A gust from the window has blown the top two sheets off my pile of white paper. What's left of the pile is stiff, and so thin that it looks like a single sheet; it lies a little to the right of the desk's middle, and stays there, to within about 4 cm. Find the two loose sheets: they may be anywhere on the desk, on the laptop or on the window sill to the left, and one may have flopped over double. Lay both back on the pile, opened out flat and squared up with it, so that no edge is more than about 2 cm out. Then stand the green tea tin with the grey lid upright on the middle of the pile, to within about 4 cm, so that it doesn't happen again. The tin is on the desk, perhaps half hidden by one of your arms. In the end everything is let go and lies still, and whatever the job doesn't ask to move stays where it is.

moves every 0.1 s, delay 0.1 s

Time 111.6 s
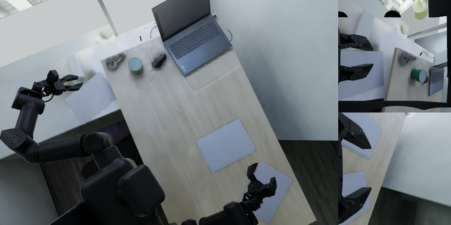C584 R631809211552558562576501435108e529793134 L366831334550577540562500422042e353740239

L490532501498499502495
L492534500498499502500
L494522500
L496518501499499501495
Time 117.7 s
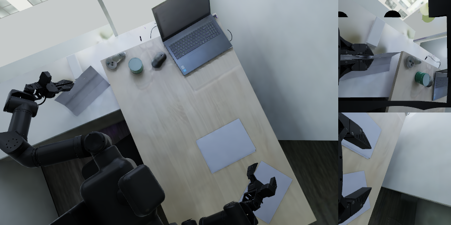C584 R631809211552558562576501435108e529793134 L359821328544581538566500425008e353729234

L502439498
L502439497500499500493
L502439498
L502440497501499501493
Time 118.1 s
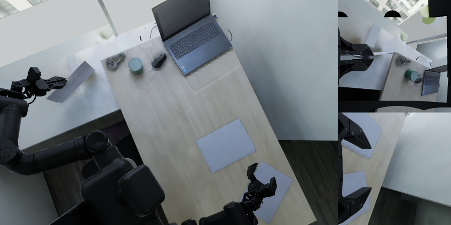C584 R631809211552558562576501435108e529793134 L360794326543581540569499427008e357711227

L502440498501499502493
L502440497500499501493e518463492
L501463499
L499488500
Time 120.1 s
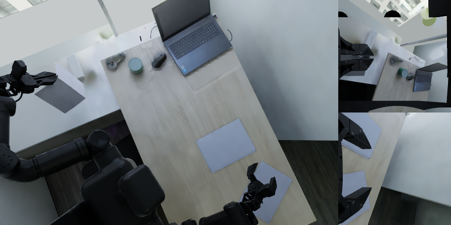C584 R631809211552558562576501435108e529793134 L360773325542581541570500428008e363699224

hold
hold
hold
hold
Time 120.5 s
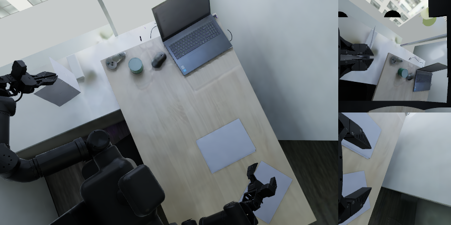C584 R631809211552558562576501435108e529793134 L360773325542581541570500428008e363699224

hold
hold
hold
hold
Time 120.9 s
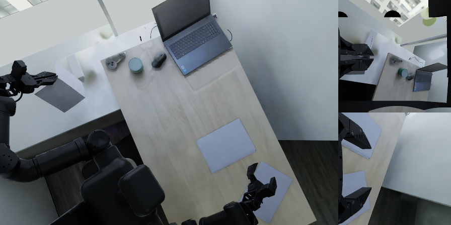C584 R631809211552558562576501435108e529793134 L360773325542581541570500428008e363699224

hold
hold
hold
hold
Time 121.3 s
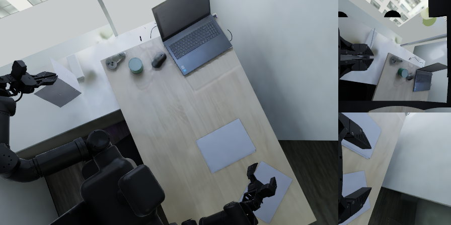C584 R631809211552558562576501435108e529793134 L360773325542581541570500428008e363699224

hold
hold
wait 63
Le496513494
Le492526489
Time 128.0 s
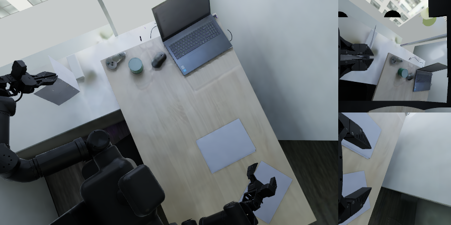C584 R631809211552558562576501435108e529793134 L360773325541582540570500428008e362701223

L503499501e490534487
L502499501e491537489
Le491541491
L498498501e491545493
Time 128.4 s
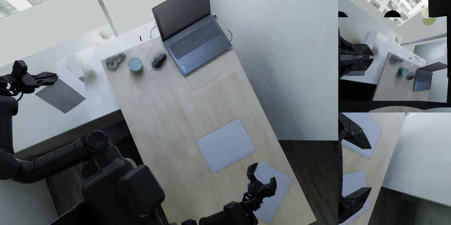C584 R631809211552558562576501435108e529793134 L361773325542582540569500428008e359712221

L498498501e492548495
L499498501e493550498
L498498501e495551501
L497498502e496551504
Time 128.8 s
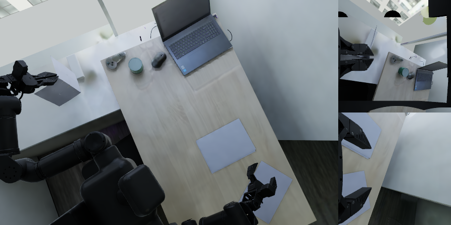C584 R631809211552558562576501435108e529793134 L361773325542582539569500427008e357724220

L497497502e498551507
L498497501e500548509
L498497501
L498498501
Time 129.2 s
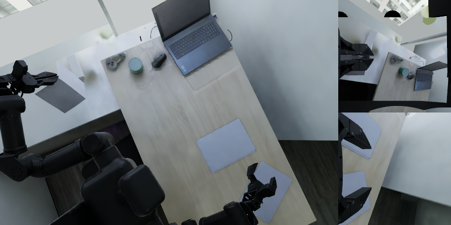C584 R631809211552558562576501435108e529793134 L361773326543581540569500427008e356737222

L496499499
L498499499
hold
hold
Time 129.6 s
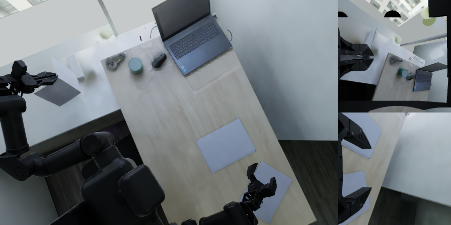C584 R631809211552558562576501435108e529793134 L360773325542581541570500428008e356740222

hold
hold
hold
hold
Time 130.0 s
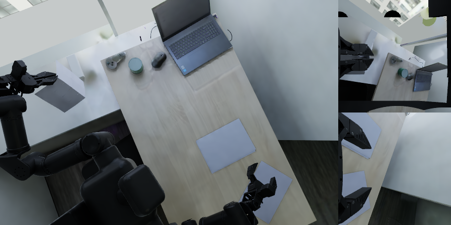C584 R631809211552558562576501435108e529793134 L360773325542581541570500428008e356741222

hold
hold
L504498504
L508495507
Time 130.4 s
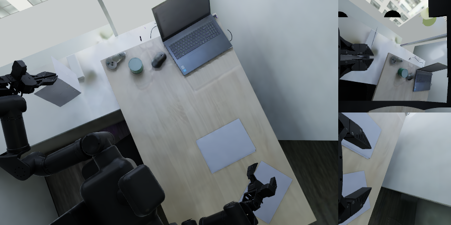C584 R631809211552558562576501435108e529793134 L361772326542581541570500429008e356741224

L517489514500502500493
L522485518500503499493
L519488516
L518488516499502500493
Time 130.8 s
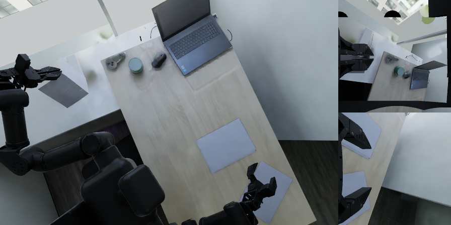C584 R631809211552558562576501435108e529793134 L368768332544581539568499426008e354739230

L522486518499503499493
L526484521500503499493e496496528
L515489514
L518490513500502500493
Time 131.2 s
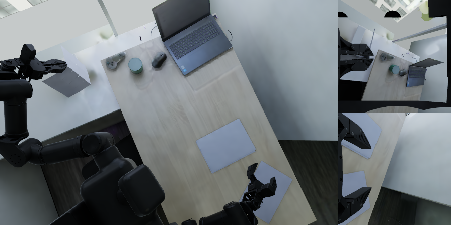C584 R631809211552558562576501435108e529793134 L376763338547580537565497424008e353737238

L524489515499502499493
L530488517499503499493
L517492510
L519494508500502500493
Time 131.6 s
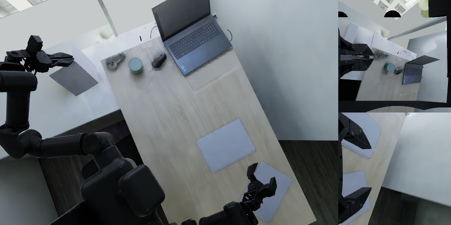C584 R631809211552558562576501435108e529793134 L387759344549580534562495422008e352735248

L526494510500502500493
L535493512500504499493
L520496507
L520498505
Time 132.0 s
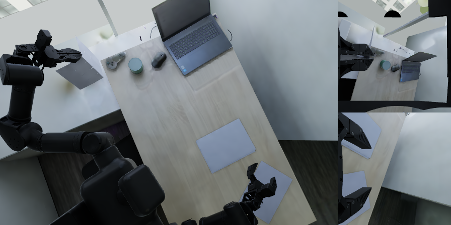C584 R631809211552558562576501435108e529793134 L397756347551580532559494420008e353735256

L528498506499501500493
L538497506499504500493
L523498505
L523499504500502499493
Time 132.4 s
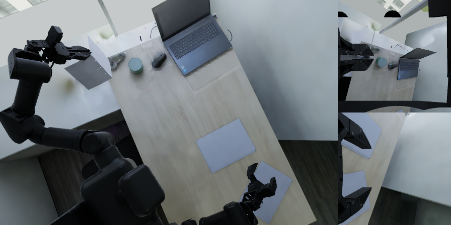C584 R631809211552558562576501435108e529793134 L407756349552580530558493419008e354735262

L530500504e505497517
L538500504499503499493e507496522
L522500503
L523500503500502500493
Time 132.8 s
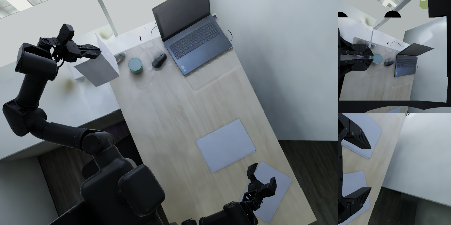C584 R631809211552558562576501435108e529793134 L420756351554580528555491417008e357735271

L529500504500502500493
L538500504499503499493e512498526
L525501503e507494514
L521499505500501500493
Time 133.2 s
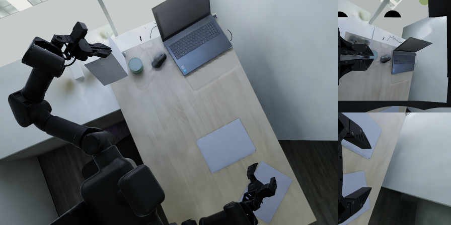C584 R631809211552558562576501435108e529793134 L433756352555579525553490415008e361735280

L528500505499502500493
L537500504499503499493
L522501505
L522500505499501500493
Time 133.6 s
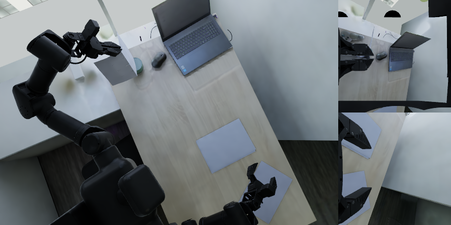C584 R631809211552558562576501435108e529793134 L444756353557579523550490414008e366733288

L529500505499501500493e513491517
L535501505499502499493
L522501505
L523502502499501500493
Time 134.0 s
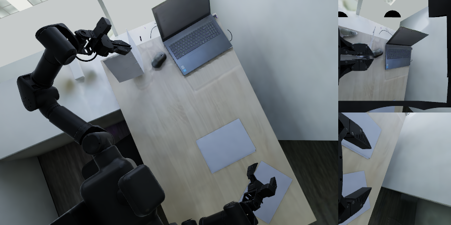C584 R631809211552558562576501435108e529793134 L455756355558579522548489413008e370731294

L530501502499501500493e513488514
L536502500498502500493e516485516
L520503503
L521503500499501501493
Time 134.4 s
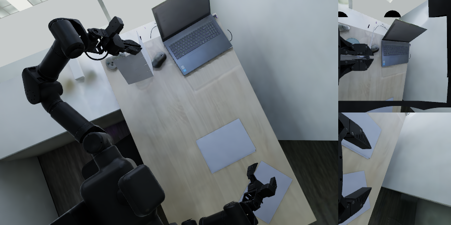C584 R631809211552558562576501435108e529793134 L467756355558579519546487412008e376728299

L529502498499501501493
L536504494e521492517
L520503498e511492508
L519504497499500502493
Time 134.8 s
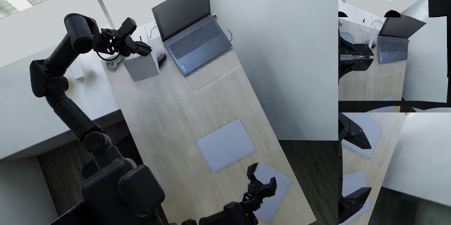C584 R631809211552558562576501435108e529793134 L478757353558580517544487411008e383727305

L527504493499500503493
L535505488498501502493
L520503494
L519504493499500502493
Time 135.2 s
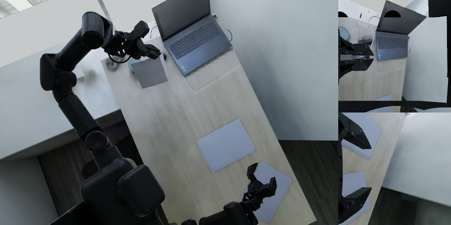C584 R631809211552558562576501435108e529793134 L489758349556582515544487411008e391727310

L526504490499500503493
L533507484498501503493
L520505492
L521505491498500502493
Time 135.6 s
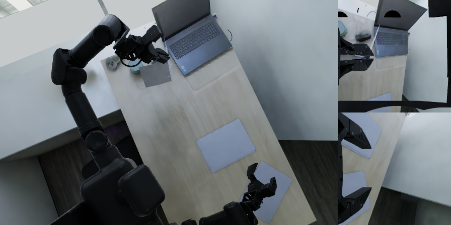C584 R631809211552558562576501435108e529793134 L500759344553584514543487411008e402730315

L527504489498499503493
L533507484498500503493
L521505491
L521504490499500502493
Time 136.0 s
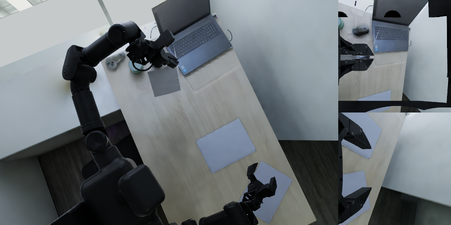C584 R631809211552558562576501435108e529793134 L511761339550585512543487411009e411732318

L526504488499500503493
L532506483498501503493
L521504491
L521505490499499502493
